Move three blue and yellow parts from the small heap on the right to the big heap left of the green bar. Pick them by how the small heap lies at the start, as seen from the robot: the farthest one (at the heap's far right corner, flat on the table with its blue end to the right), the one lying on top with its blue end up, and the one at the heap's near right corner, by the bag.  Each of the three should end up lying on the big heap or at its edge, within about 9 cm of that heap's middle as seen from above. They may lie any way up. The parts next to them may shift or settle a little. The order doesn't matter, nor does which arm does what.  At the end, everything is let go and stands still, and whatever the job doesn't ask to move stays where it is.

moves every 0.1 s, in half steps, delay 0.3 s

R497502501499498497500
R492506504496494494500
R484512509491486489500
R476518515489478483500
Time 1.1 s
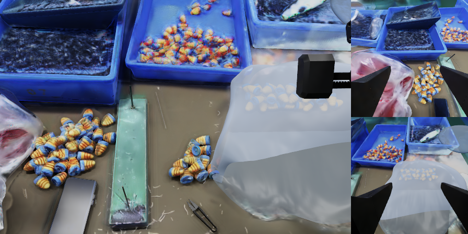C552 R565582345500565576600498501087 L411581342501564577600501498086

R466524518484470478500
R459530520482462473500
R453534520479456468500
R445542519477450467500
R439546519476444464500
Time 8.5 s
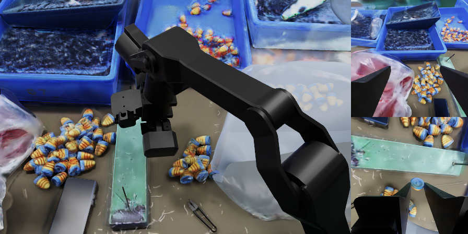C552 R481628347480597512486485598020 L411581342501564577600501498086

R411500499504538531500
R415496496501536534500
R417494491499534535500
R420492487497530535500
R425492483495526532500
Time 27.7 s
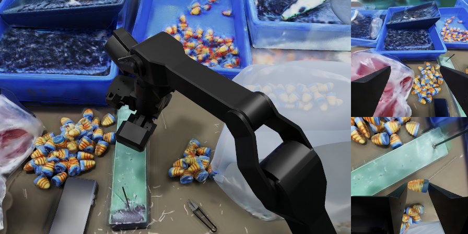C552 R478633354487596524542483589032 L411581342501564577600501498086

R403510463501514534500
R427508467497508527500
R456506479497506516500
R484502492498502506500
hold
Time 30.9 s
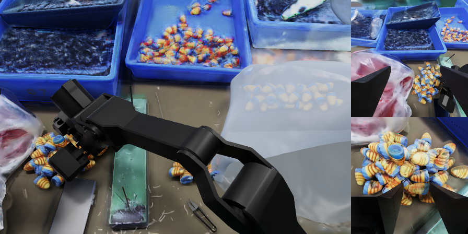C552 R444644345458585532560500580046 L411581342501564577600501498086

R575432490495488484500
R580432487494488481500
R547460491496492488500
R516486497
hold
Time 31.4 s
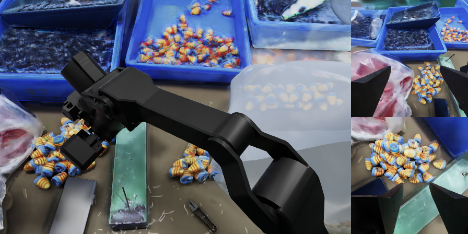C552 R457629344463589527555497584046 L411581342501564577600501498086

hold
hold
hold
R513508500500498494500
R547520503501492479500
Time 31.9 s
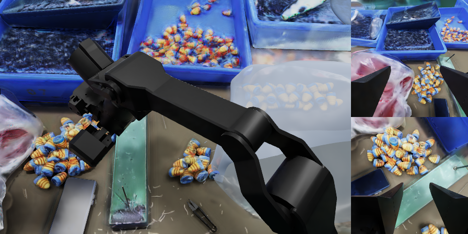C552 R461626343466591525552496585046 L411581342501564577600501498086

R592534502498484463500
R633542499494476449500
R656544488486468440500
R668536477481464439500
R663526467476462441500
R644512462472464450500
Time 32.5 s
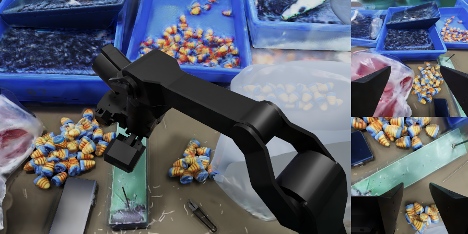C552 R481633342488598518538488592046 L411581342501564577600501498086

R611502466474472464500
R567498476484482480500
R527498490492492491500
R504498499
hold
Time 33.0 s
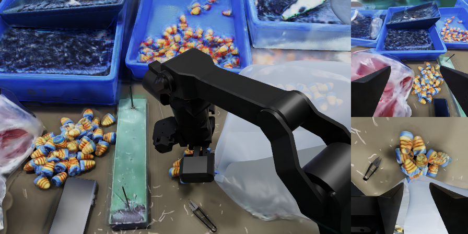C552 R515636334526597499506499600046 L411581342501564577600501498086

hold
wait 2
R503510499
R508522496
R510530495
R510530495
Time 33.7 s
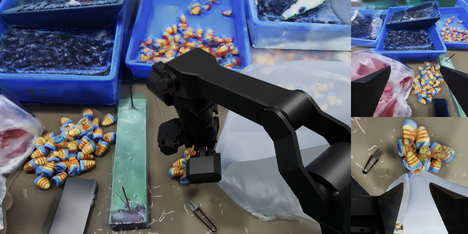C552 R517636334528596498504501600046 L411581342501564577600501498086

R510526495
R508520496
R506522500
R504526499
R504518499
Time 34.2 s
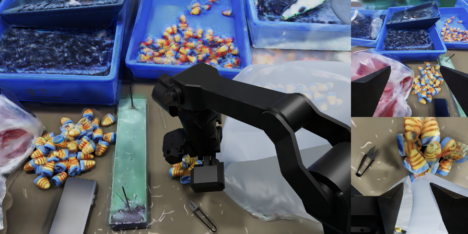C552 R519643332528596498505501600046 L411581342501564577600501498086

R502516501
R500518500
R501518498
R500514500
R494510500
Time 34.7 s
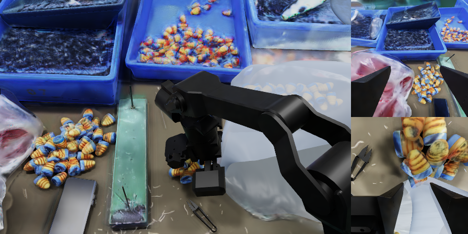C552 R520647332528596498505501600046 L411581342501564577600501498086

R487506500
R492502499502500501495
R497500501502500501495
R500500500500500500490
R498500499500500500490
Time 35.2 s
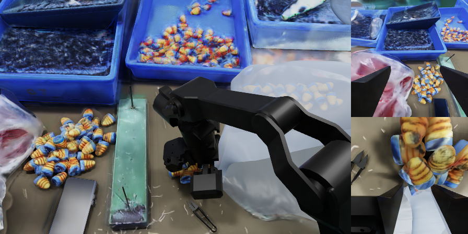C552 R519650332528596498504501600044 L411581342501564577600501498086

R499500502500500500490
R500500500500500500490
R500500500500500500490
R499502497500500500490
R500498500500500500495
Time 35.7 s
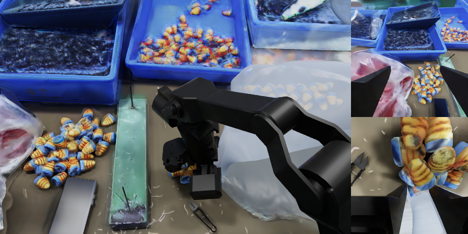C552 R519650333528596499504500600033 L411581342501564577600501498086

R500498500500500500495
R499486502500500500495
R500478500500500500505
R494452500
R489432501
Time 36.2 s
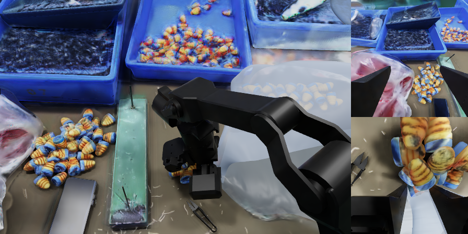C552 R519650333528596499504500600032 L411581342501564577600501498086

R470418502504508514500
R451414500507514528500
R424424500509518535500
R408432503511518535500
R441464501506512521500
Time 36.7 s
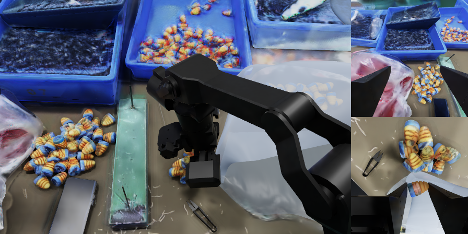C552 R515635333523597499507499600032 L411581342501564577600501498086

R481488500502504507500
hold
hold
hold
hold
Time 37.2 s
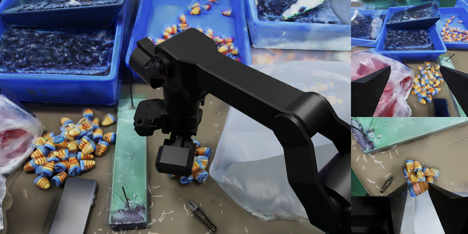C552 R502625333505600504518496598032 L411581342501564577600501498086

R490504503501502503500
R463510511508506509500
R425520521513512517500
R389526528518518527500
R363528525520522534500
R346526519519524542500
R337524508516524548500
